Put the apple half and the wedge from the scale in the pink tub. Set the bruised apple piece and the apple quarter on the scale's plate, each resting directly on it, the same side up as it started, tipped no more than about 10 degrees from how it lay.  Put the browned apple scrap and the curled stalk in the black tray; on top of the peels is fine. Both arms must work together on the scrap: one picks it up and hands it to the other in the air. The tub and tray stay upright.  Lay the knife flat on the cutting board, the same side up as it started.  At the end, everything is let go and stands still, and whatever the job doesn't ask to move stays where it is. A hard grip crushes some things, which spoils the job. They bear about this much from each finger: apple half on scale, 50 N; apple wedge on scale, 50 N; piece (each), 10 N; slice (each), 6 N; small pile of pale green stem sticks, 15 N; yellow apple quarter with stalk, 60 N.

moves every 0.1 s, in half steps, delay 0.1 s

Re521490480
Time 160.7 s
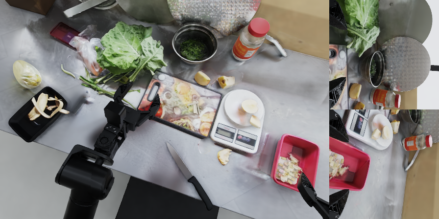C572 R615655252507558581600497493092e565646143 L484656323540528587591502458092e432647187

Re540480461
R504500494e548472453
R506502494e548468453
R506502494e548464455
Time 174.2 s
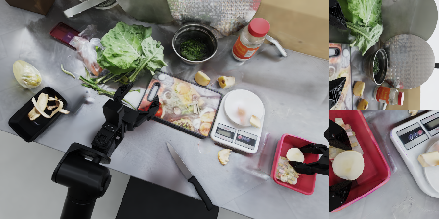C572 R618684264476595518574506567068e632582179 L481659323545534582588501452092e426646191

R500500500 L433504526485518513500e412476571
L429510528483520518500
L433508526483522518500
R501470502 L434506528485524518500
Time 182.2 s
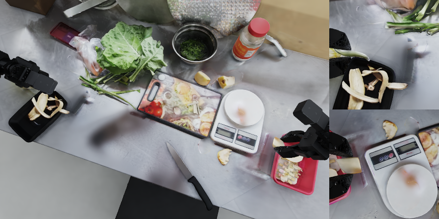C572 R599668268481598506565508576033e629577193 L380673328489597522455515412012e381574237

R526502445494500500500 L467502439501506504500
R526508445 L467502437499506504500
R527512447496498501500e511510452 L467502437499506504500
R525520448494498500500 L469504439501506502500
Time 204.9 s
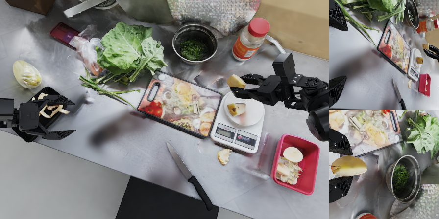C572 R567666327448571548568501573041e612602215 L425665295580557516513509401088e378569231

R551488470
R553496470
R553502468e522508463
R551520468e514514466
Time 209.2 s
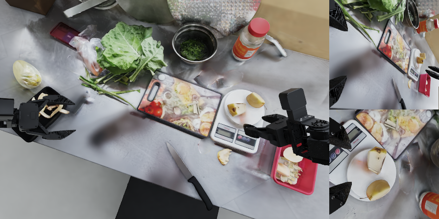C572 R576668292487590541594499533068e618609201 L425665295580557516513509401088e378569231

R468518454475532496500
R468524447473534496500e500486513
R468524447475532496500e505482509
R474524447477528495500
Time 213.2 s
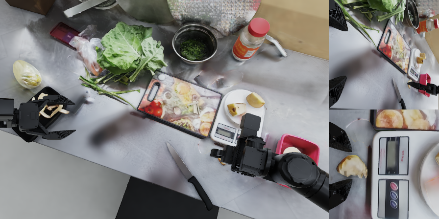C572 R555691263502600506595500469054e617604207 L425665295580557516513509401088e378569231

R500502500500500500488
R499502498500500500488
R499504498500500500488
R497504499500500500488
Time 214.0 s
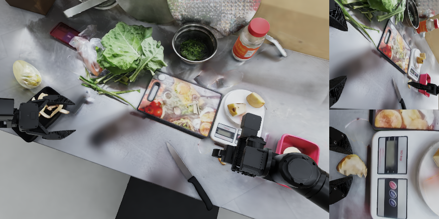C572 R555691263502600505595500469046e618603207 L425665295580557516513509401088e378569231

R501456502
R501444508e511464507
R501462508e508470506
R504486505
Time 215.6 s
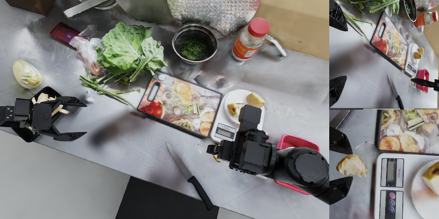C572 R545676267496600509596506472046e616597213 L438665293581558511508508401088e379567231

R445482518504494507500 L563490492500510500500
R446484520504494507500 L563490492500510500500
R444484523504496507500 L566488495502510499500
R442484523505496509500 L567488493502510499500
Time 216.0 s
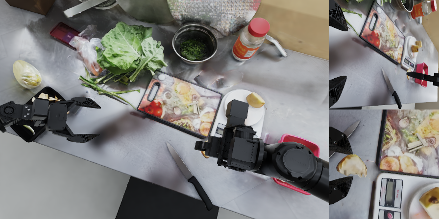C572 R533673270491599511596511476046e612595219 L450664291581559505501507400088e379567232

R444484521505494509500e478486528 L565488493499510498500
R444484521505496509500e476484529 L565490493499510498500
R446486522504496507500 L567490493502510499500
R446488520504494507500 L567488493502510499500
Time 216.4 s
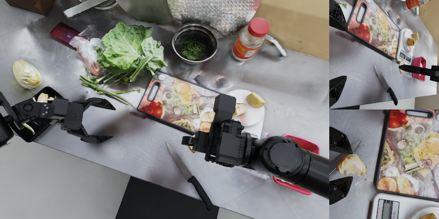C572 R522670274484598514596518480046e606594224 L463663289581559499495506400088e379569234

R444488521504494507500 L565488493500510500500
R444486521504496507500 L565488493499510498500
R444486521504496507500 L567488493501510497500
R446486522504496507500 L565490491502510499500
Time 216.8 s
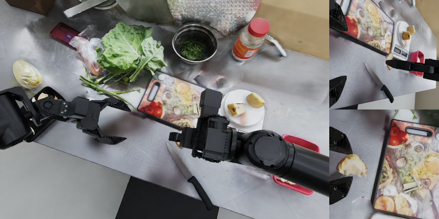C572 R510668278479596515596524484046e601595229 L475662287580559494488506401088e380574235

R465492516 L542490494502506499500
R470492512501498504500 L535490497501504497500
R468492513501498504500 L533494498
R468492511501498504500 L537492496500504500500
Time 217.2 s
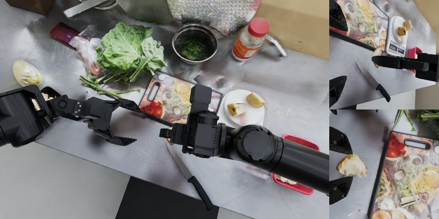C572 R503666280476596516595527486046e596595232 L483661285580559491485505401088e380578237

R476494510 L529492499
R480494509501500504500 L525492500501504497500
R482494508 L519494500
R485496507 L515496501
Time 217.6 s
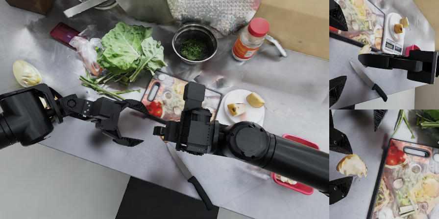C572 R499665282474595517595529486046e593595233 L488661285580559489483505402088e381582238

R487498504 L513496500
R487498504501498502500 L515496499500502500500
R487498506 L515496499
R487496506 L515494499
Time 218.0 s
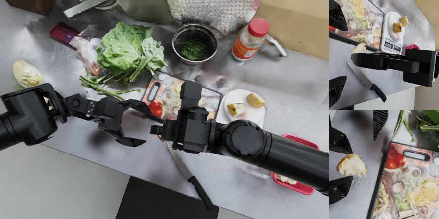C572 R497665282473595517595529487046e592595234 L490660284580559488482505402088e381583239

R491496503 L509496501
R496498501 L503498503
R499498503 L501498504
L501498504
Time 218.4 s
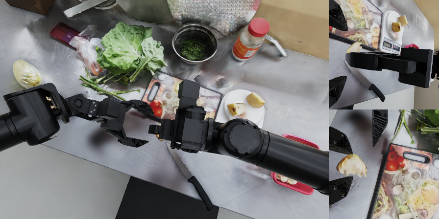C572 R496665283473595517595530487046e591595235 L491660284580559488482505402088e382584239

hold
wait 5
L515510495
L528520491
L528514489
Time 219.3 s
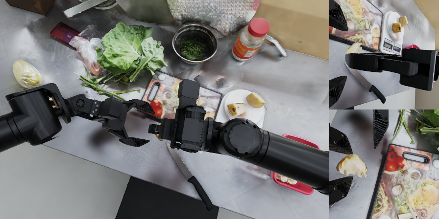C572 R496664283473595517595530487046e591595235 L494662284580559489482506402088e382587239

L522512491
L519514494
L519512494
L515508495
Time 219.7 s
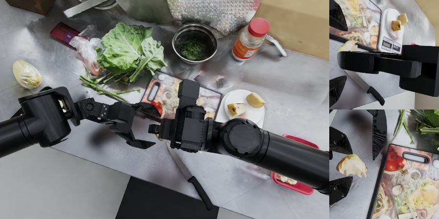C572 R496664283473595517595530487046e591595235 L498665283580559489482506402088e384591240

L513508496
L511508496
L513510496
L513510496
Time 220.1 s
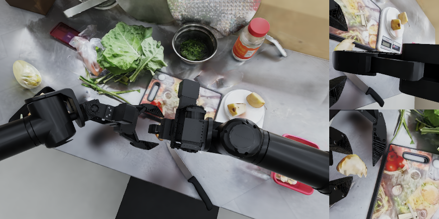C572 R496664283473595517595530487046e591595235 L500666283580559489482506402088e385594241

L507506496
L503502497500502500494
L501502497500502500494
L499502498500500500488
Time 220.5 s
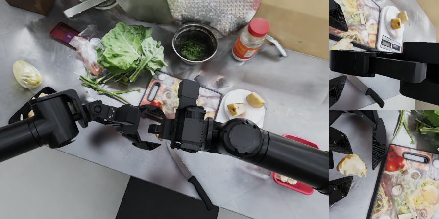C572 R496664283473595517595530487046e591595235 L501667282580559488481506402085e385596241

L499502498500500500488
L499502498500500500488
L499502496500500500488
L499502498500500500488
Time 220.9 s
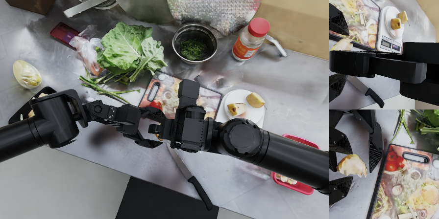C572 R496664283473595517595530487046e591595235 L501667282580559488481506402070e385596241

L499502498500500500488
L500500500500500500488
L500500500500500500488
L500500500500500500494
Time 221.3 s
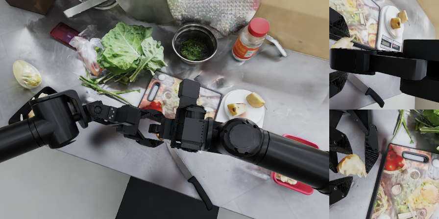C572 R496665283473595517595529487046e591595235 L501667282580559488481506402064e385596241

L500500500500500500494
L500500500500500500494
L500500500500500500504
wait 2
R500500500501500502514
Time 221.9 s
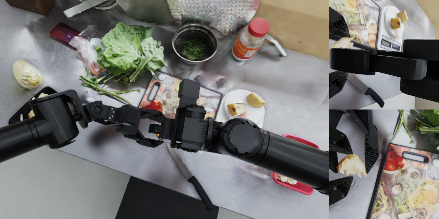C572 R496665283473595517595530487047e591595235 L501667282580559488481506402064e385596241

R500500500501500502514
R500500500500500500511
R505502503
R503502503
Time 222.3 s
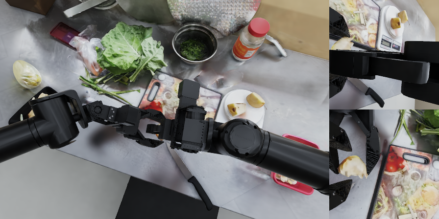C572 R496664283472595517595530488059e591595234 L501667282580559488481506402064e385596241

hold
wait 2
R509474495
R516446491
R525442481503494497500
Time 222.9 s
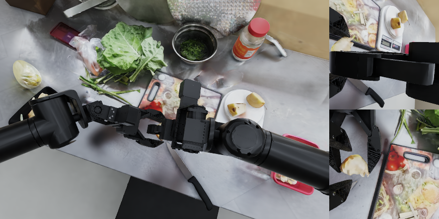C572 R497660281473595516595530487059e593594234 L501667282580559488481506402064e385595241

R534456470504488494500
R537484458504484492500 L477500506499496498500
R538500456504484492500 L454498509499492498500
R537514452504482492494 L437504513500488500500
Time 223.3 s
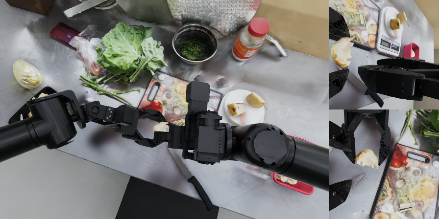C572 R504655274475596516597525498059e599590231 L497666283581558490484506401064e384592240

R537520452503480491494 L436502511499488498500
R535524453505480490488 L431504508499486498500
R534526455506480492489 L431506508497486499500
R533528453506480492492 L432508506497486499500
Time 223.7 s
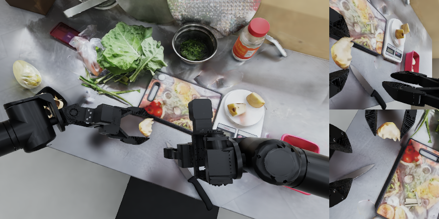C572 R511659264479596516597519513048e605590227 L485665286583555498493507400064e381581237

R533530453505480490500e522490484 L434508509499486498500
R530532450503478491500e520490485 L432508506499486498500
R534530455506478492500 L431508508499484498500
R534530455506480492500 L432508506499484498500
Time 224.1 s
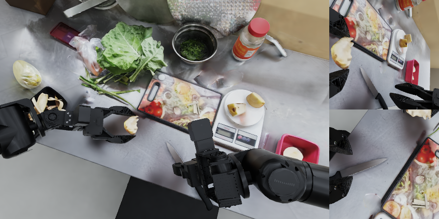C572 R518665255483597518595512529045e609589223 L472665288585552507504508400064e380573236

R530532452506480492500 L433508507499484496500
R528534451506480494500 L433506507499484496500
R530534450504480494500 L431508508499482498500
R530534450504482494500 L433508507499482498500
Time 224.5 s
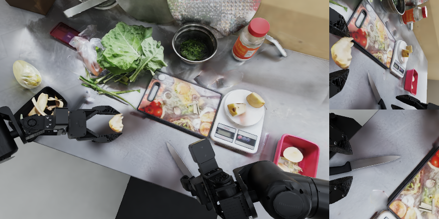C572 R524672247485597520590505543045e613591218 L460665291585549518516508402064e380569234

R529534453504484494500 L432508506499484496500
R525532454503486497500 L433508507499484496500
R520530460503488497500 L433508507501482497500
R513518475501494497500 L433506507501482497500
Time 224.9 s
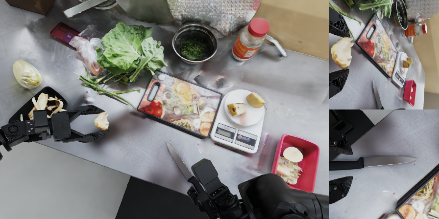C572 R529678239486596523585500552045e617593214 L447666293584546529528508404064e379568234

R504506486 L432508506499482498500
L435508507501482497500
L435508507501484496500
L435510507501484496500
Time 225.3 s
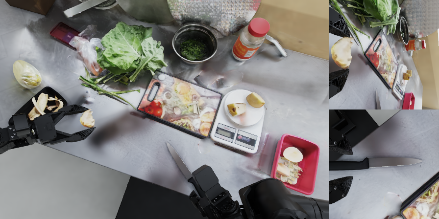C572 R529679237486596523585500553045e617593212 L434666295581543540540508409064e379570233

L437510506501482497500
L438510504501482497500
L436510504501484497500
L436512504501484496500
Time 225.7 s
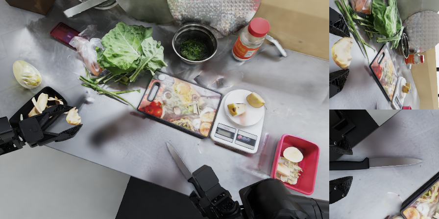C572 R530679237486596523585500553045e618593212 L421667298577540550552509415064e378574232

L437510506503484495500
L438512504503484497500
L438512504501484497500
L440512503501484497500
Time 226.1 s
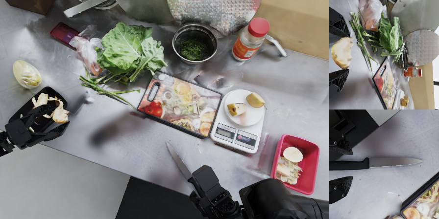C572 R530679237486596523585500553045e618593212 L408668300571536561562509422064e378579231

L441512505503486497500
L440514503501486497500
L441516505502486499500
L441516505504486499500
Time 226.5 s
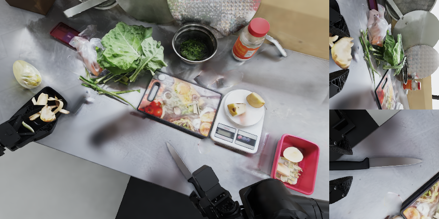C572 R530679237486596523585500553045e618593212 L395670302564533569570509430064e378585230

L442516504503486497500
L444520504501488497500
L443520506502488499500
L444522510504488499500
